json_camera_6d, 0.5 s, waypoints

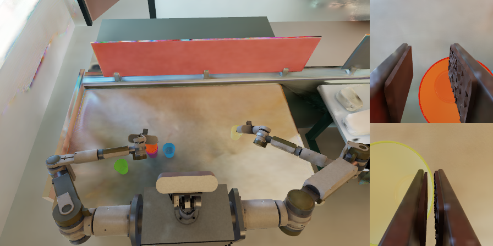R 370 48 1409, -12 5 99, 99 8 11, 4. L -228 94 1328, -6 5 100, 100 8 5, 27. Camera 1335, 1 -54 -84
{"right": {"position": [0.370, 0.048, 1.409], "rotation": [0.074, -0.995, 0.062, 0.990, 0.081, 0.112], "gripper": 0.004}, "left": {"position": [-0.228, 0.094, 1.328], "rotation": [0.078, -0.995, 0.057, 0.995, 0.081, 0.051], "gripper": 0.027}}

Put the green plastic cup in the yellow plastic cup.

{"right": {"position": [0.228, 0.047, 1.369], "rotation": [-0.084, -0.995, 0.060, 0.975, -0.069, 0.211], "gripper": 0.000}, "left": {"position": [-0.334, 0.103, 1.321], "rotation": [0.503, -0.864, -0.030, 0.811, 0.484, -0.330], "gripper": 0.026}}
